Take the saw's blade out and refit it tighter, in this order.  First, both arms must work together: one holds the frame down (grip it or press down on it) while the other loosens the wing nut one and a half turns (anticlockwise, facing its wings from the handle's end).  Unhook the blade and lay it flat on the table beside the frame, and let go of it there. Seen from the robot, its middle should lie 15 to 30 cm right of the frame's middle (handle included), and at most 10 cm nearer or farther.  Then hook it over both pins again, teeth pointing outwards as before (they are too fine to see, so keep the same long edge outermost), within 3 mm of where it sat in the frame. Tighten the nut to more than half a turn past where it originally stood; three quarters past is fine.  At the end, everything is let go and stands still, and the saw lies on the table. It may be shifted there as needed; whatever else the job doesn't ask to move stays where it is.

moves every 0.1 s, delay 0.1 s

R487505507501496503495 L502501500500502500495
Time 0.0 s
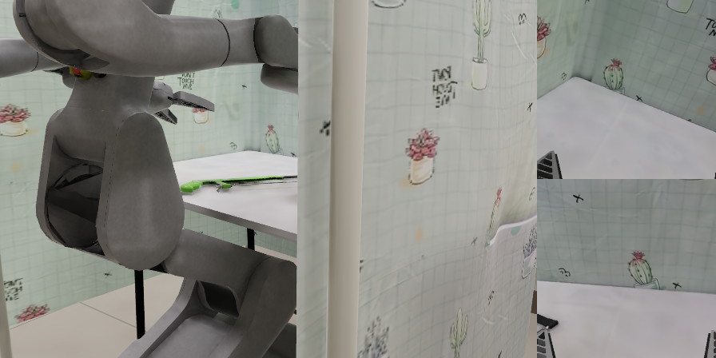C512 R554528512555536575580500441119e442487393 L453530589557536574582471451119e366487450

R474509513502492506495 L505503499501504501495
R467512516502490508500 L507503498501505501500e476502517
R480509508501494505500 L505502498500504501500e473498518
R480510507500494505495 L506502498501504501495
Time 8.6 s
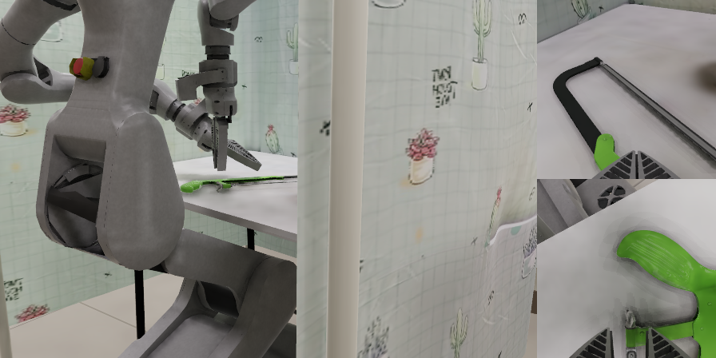C512 R471558549500600500470500595026e539453510 L495563578581553475471500404000e357495552

R493511502e493502504 L500510500
R494507501 L500507501
R495507501500499500500 L500504501
R494508500 L499504501
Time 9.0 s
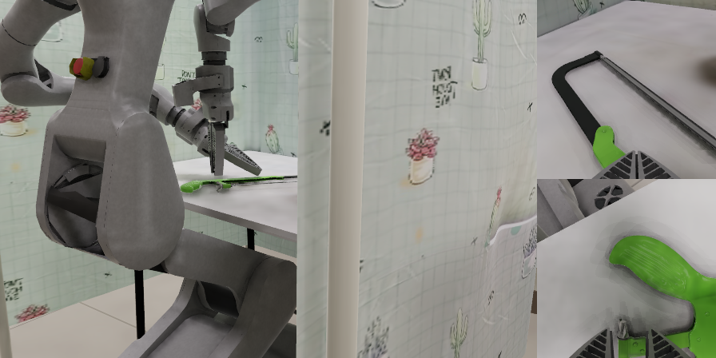C512 R470561550500600500469500595026e537454511 L495567578582552475471500404000e358497552

R494507499 L499504501
R496507500 L499504501
R498507501 L499503500
R498507501 L499503500
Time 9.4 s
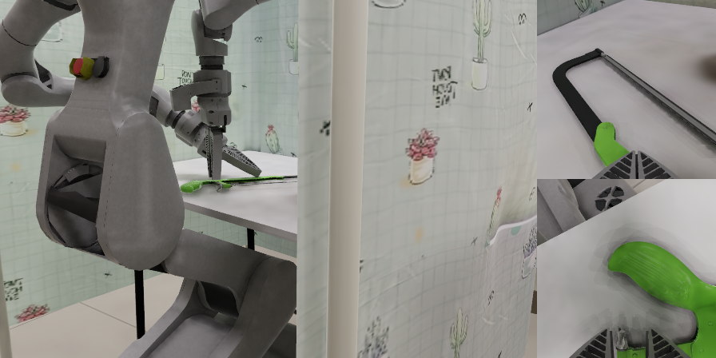C512 R468564550501600500469500595026e535455512 L495568579582552475471500404000e358497551

R498506501 L499503500
R498507500 L499502500
R498505500 L499502500
R498503500 L499502500
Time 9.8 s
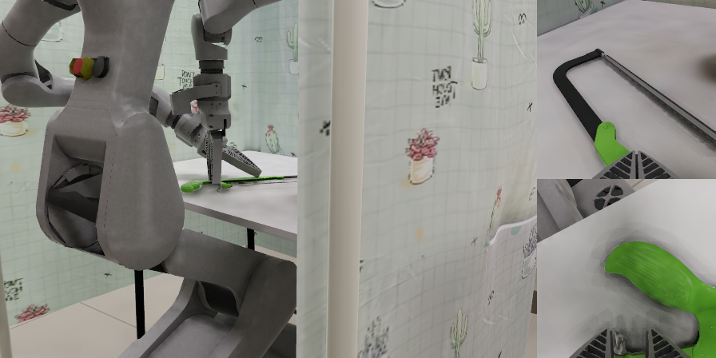C512 R468566551501600500469500595026e535456512 L495568579582552476471500404000e358497551

R499502501 L499502500
L499502500
L499502500
L499502500
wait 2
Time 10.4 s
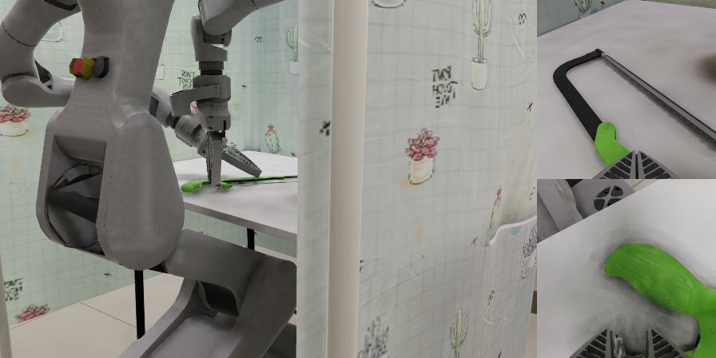C512 R468566551500600500469500595026e534457512 L495568579582552476471500404000e358497551

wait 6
R500500501
R500500502
R499500503
R498500503
R498500503
R499500502
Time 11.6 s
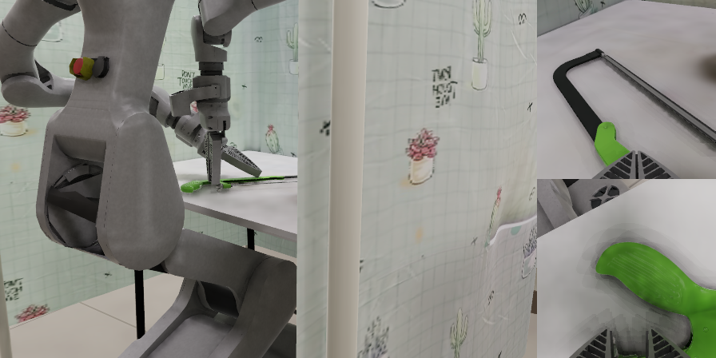C512 R467566552500600500469500595026e534457513 L495568579582552476471500404000e358497551

R498500503
R498500504
R498500504
R498500503
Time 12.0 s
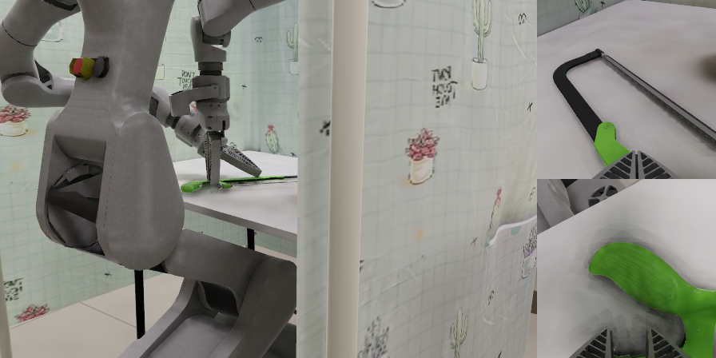C512 R467567554500600500469500595026e533457513 L495568579582552476471500404000e358497551

R498501503
R498501503
R499501502
R499501501
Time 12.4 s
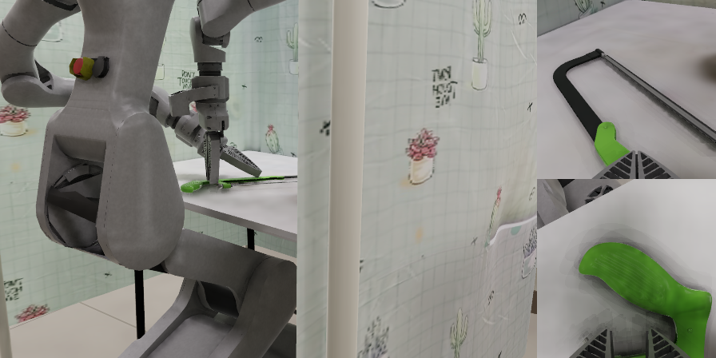C512 R466567556500600500469500595026e532458514 L495568579582552476471500404000e358497551

R499497501
R499494500
R502494493
R503494488
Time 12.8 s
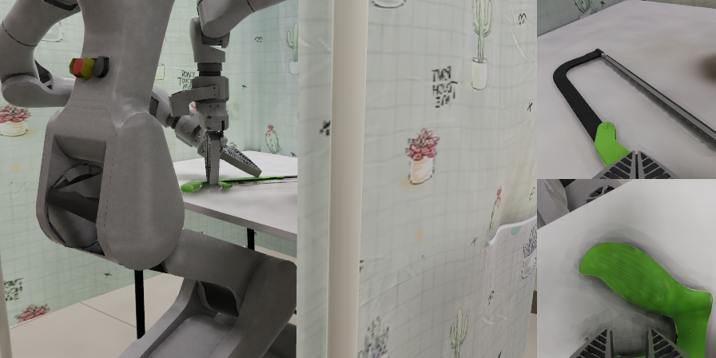C512 R466567555500600500468500595026e532458514 L495568579582552476471500404000e358497551

R505496490
R507496493
R507496494
R506496495
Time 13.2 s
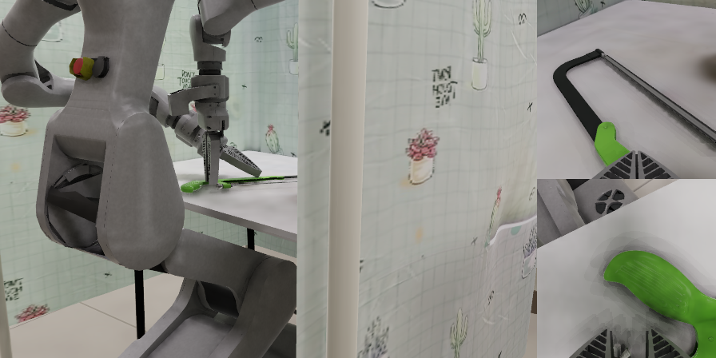C512 R466566550499600499467500594026e534457512 L495568579582552476471500404000e358497551

R506496496
R506497497
R506497498
R505497497
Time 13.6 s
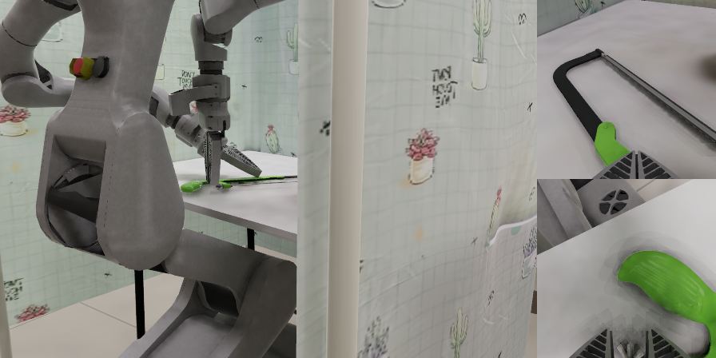C512 R467566548499600499467500594026e536457512 L495568579582552476471500404000e358497551

R505497497
R505497500
R505497502
R504497502
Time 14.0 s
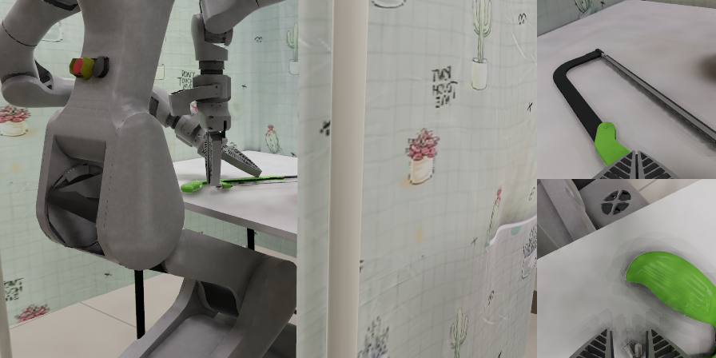C512 R468566546499600499467500594026e537457511 L495568579582552476471500404000e358497551

R504497502
R504497502
R504497502
R502497502
R501498501
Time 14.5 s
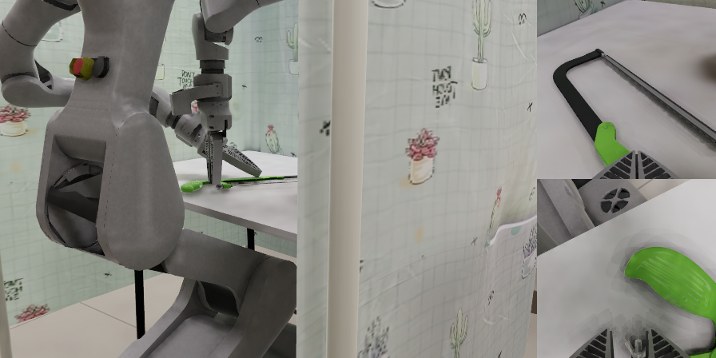C512 R468566546500600500468500595026e537457511 L495568579582552476471500404000e358497551

hold
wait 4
R501503500
R501506501
R501508501
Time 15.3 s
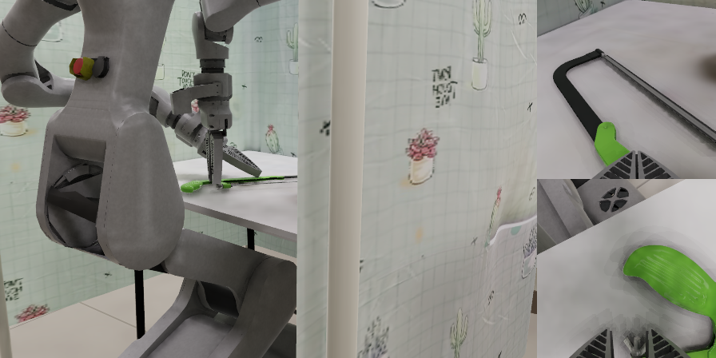C512 R469565547500600500469500595026e537456511 L495568579582552476471500404000e358497551

R501510499
R499511499
R498511499
R498510498
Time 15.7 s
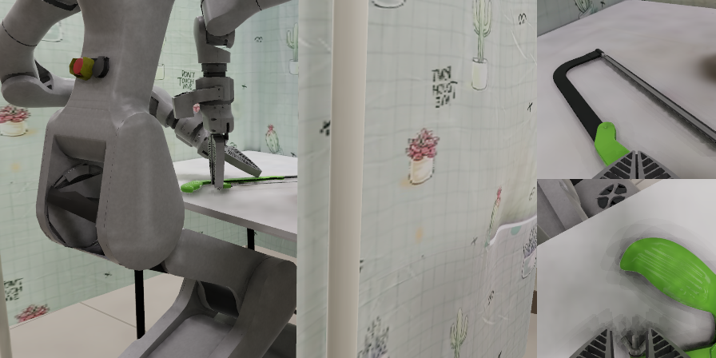C512 R470568548501600500470500595026e537458511 L495568579582552476471500404000e358497551

R497509497
R496506501
R495502505
R494499505
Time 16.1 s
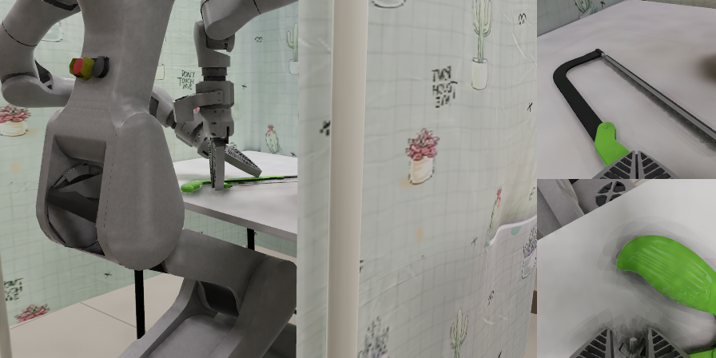C512 R470569548501600500470500595026e536459511 L495568579582552476471500404000e358497551

R494497503500497501500
R494495503500497501500
R495494503
R495495503
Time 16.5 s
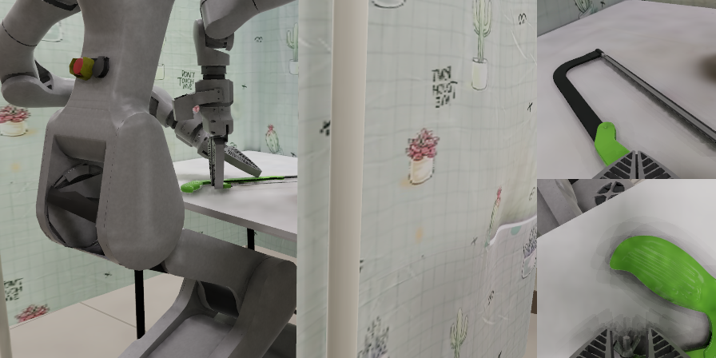C512 R470568550501600500470500595026e535458512 L495568579582552476471500404000e358497551

R494495502
R494496503
R494498504
R494499504
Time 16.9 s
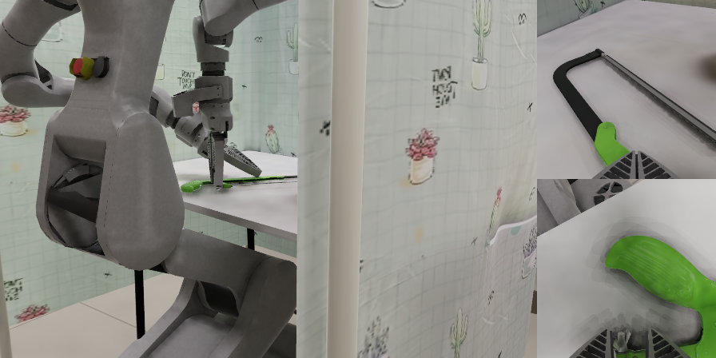C512 R469567551501600500470500595026e535457512 L495568579582552476471500404000e358497551

R494499504
R494500503
R494500503
R494500504
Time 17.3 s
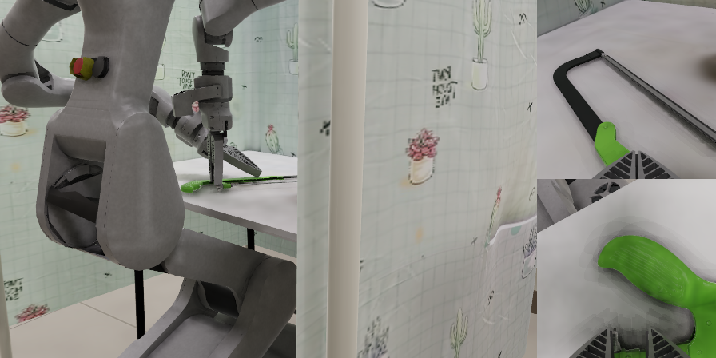C512 R469567552501600500470500595026e534457512 L495568579582552476471500404000e358497551

R494500504
R493500505
R493501505
R494501505
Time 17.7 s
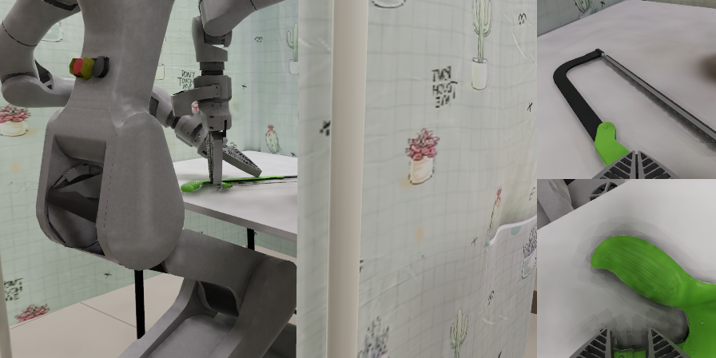C512 R468566554501600500470501595026e533457513 L495568579582552476471501404000e358497551

R494502504
R494502502
R494502502
R494499500
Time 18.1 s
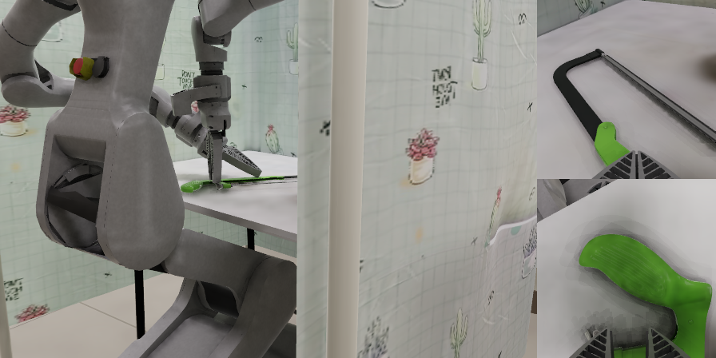C512 R468566556501600500470500595026e532457513 L495568579582552476471501404000e358497551

R495496499
R497496492
R500498487
R502499488
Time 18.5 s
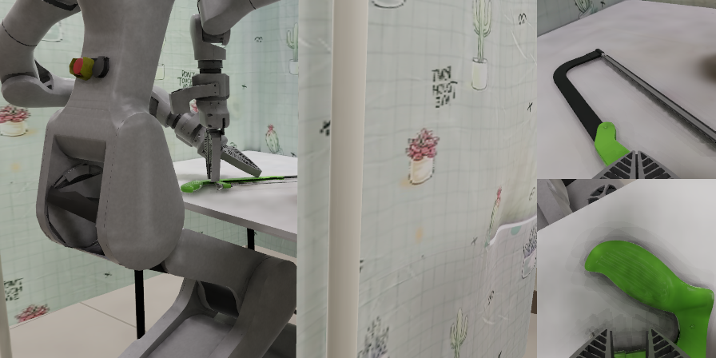C512 R467565554500600500468500595026e533457513 L495568579582552476471501404000e358497551

R504499491
R503500492
R503500493
R503500494
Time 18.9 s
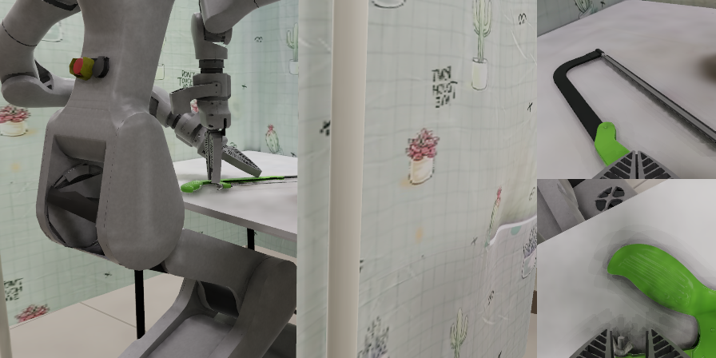C512 R468565550500600500468500595026e535456512 L495568579582552476471501404000e358497551

R502500495
R502500496
R502500496
R502500496
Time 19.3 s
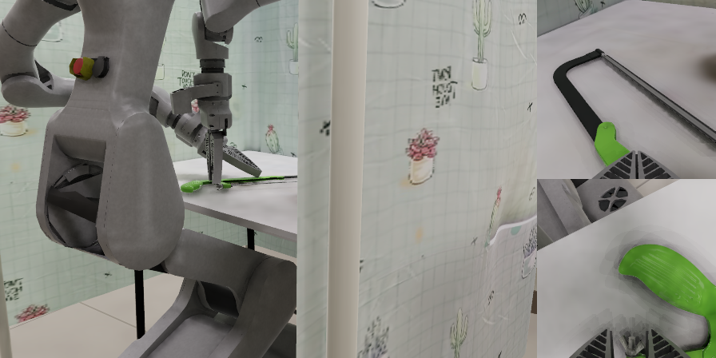C512 R469565548500600500468500595026e536456511 L495568579582552476471501404000e358497551

R501500497
hold
hold
hold
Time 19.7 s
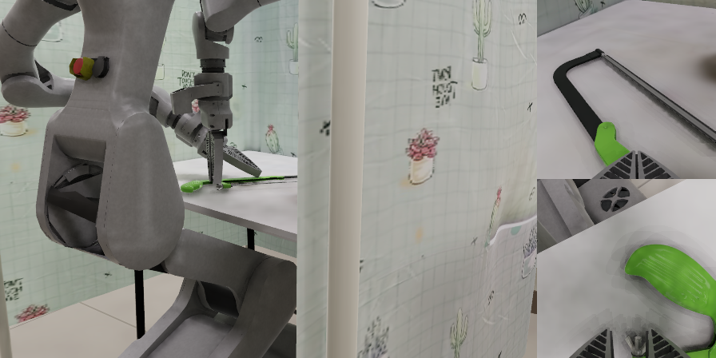C512 R469565547500600500468500595026e537456511 L495568579582552476471501404000e358497551

R501503501
R501506502
R500508501
R499510499
R498510498
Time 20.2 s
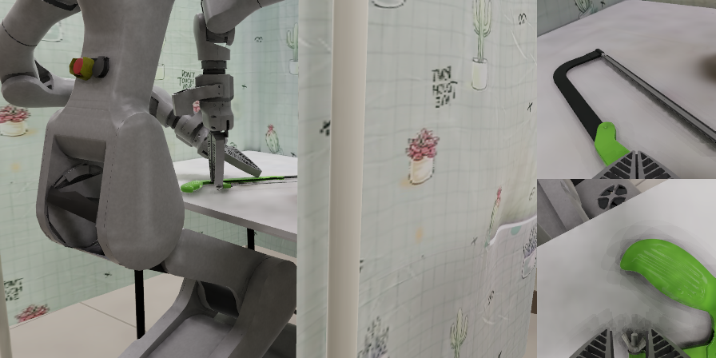C512 R470566548500600500469500595026e537457511 L495568579582552476471501404000e358497551

R498510498
R498510498
R498510498
R497506501
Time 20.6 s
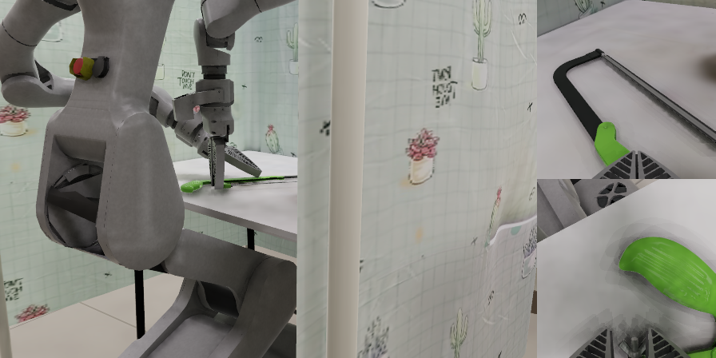C512 R470568548501600500469500595026e537458511 L495568579582552476471501404000e358497551

R495502505
R494499505
R493497503
R493495502
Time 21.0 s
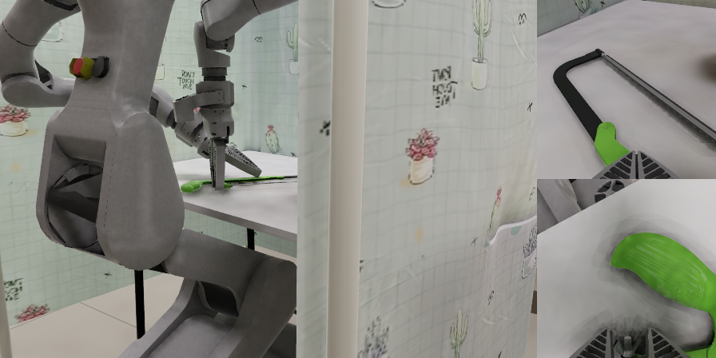C512 R470569550501600500470500595026e536459511 L495568579582552476471501404000e358497551

R494494502
R495494502
R495495502
R494496502
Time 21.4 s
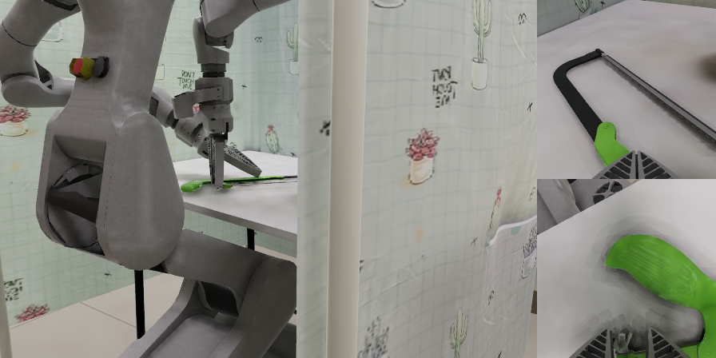C512 R469567551501600500470500595026e535458512 L495568579582552476471501404000e358497551

R494498502
R494499503
R494499503
R494500503
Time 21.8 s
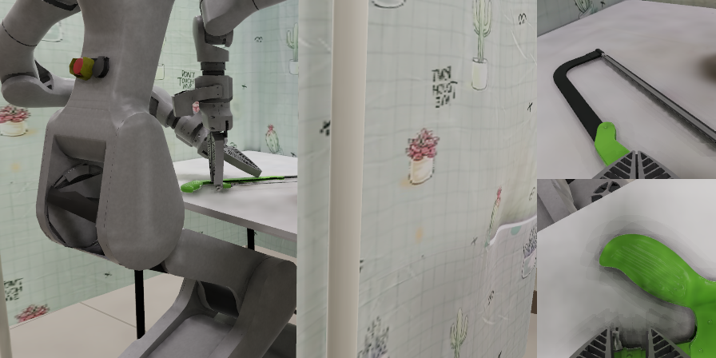C512 R469567552501600500470500595026e535457512 L495568579582552476471501404000e358497551

R494500503
R493500503
R493500503
R493500503
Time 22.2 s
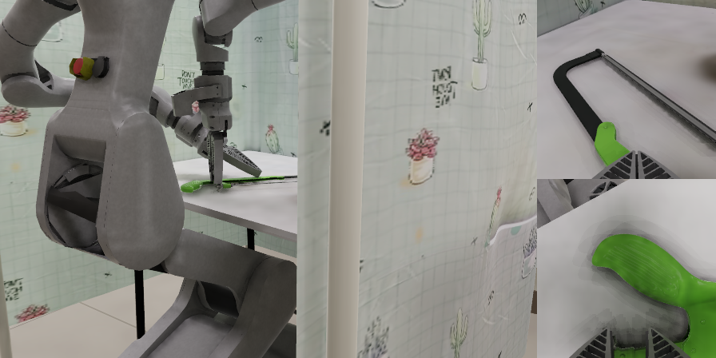C512 R469566553501600500470500595026e534457513 L495568579582552476471501404000e358497551

R494501503
R494501503
R494502503
R494502503
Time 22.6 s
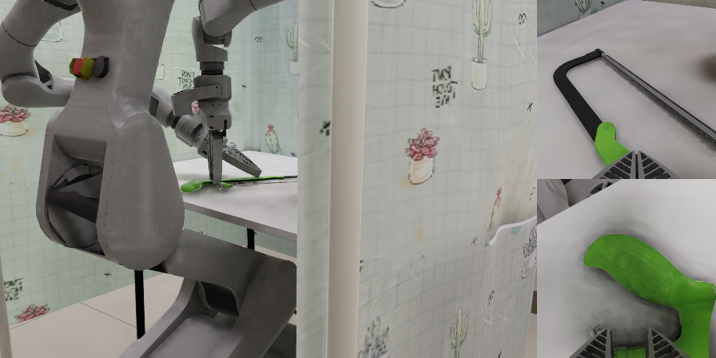C512 R468566555501600500470500595026e533457513 L495568579582552476471501404000e358497551

R494502501
R494499500
R494496499
R497496492
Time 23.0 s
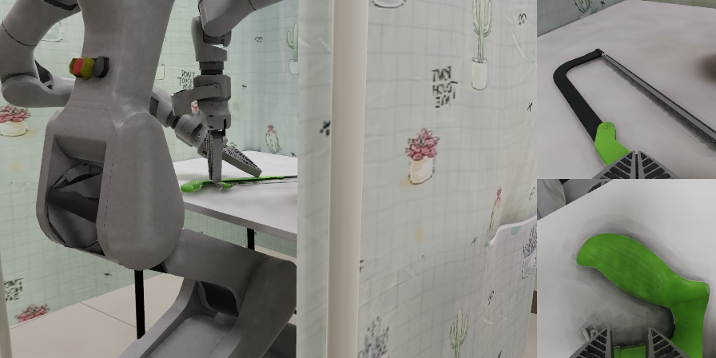C512 R468566556501600500470500595026e532457513 L495568579582552476471501404000e358497551

R500498486
R502499487
R504499491
R503499492
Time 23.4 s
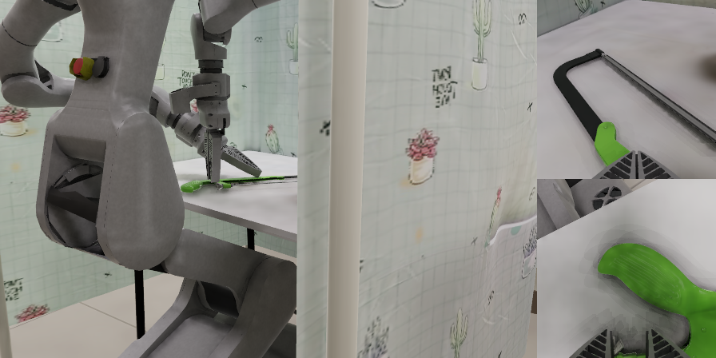C512 R467565552500600500468500595026e534456513 L495568579582552476471501404000e358497551

R503500493
R502500494
R502500495
R502500495
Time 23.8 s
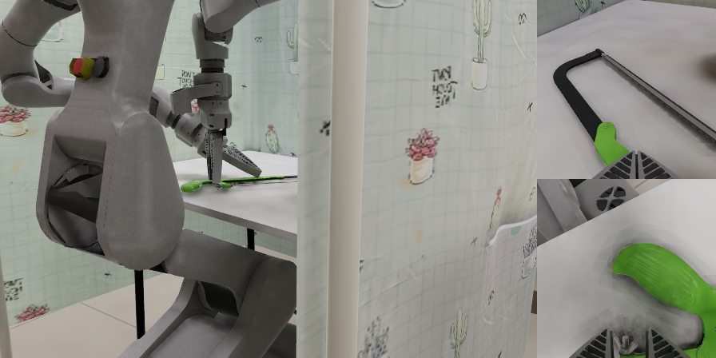C512 R468565549500600500468500595026e536456512 L495568579582552476471501404000e358497551

R502499495
R502500495
R501500498
hold
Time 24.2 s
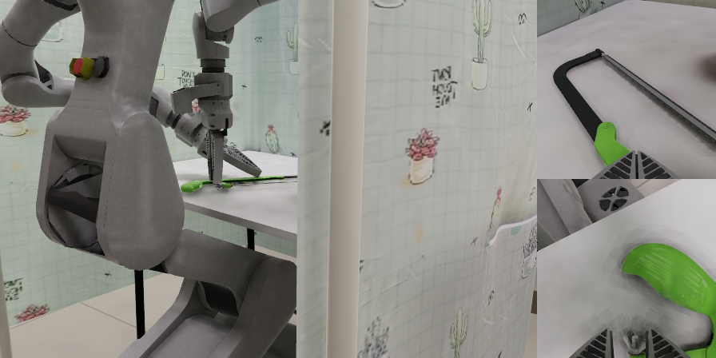C512 R469565547500600500468500595026e537456511 L495568579582552476471501404000e358497551

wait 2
R500503499
R500506499
R500509499
R501511498
R500511498
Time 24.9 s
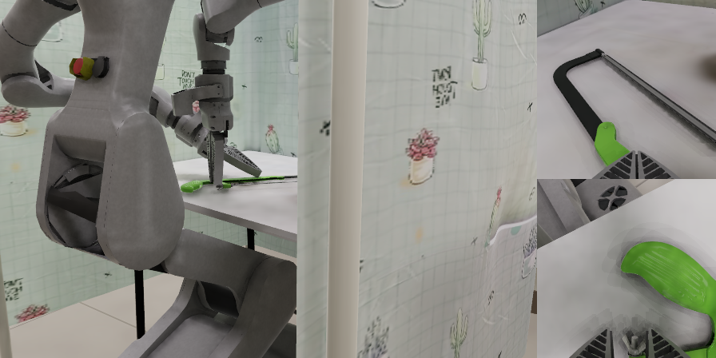C512 R469566548500600500468500595026e537457511 L495568579582552476471501404000e358497551

R499510498
R499509498
R499509498
R497506502
